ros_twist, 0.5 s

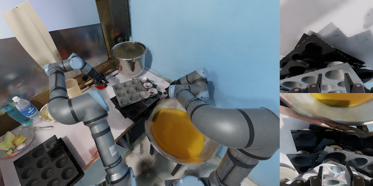R 616 -241 215, 30 57 -76, -88 47 0, 40. L 749 221 216, -13 -63 -76, 98 -19 -1, 40. Camera -61 -4 952, 68 -4 -73, -8 -100 -3

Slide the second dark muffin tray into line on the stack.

right_twist: {linear: {x: 0.016, y: 0.030, z: -0.045}, angular: {x: -0.01, y: 0.00, z: -0.09}}
right_gripper: {position: 0.040}
left_twist: {linear: {x: 0.022, y: -0.017, z: -0.045}, angular: {x: 0.00, y: 0.00, z: -0.08}}
left_gripper: {position: 0.040}
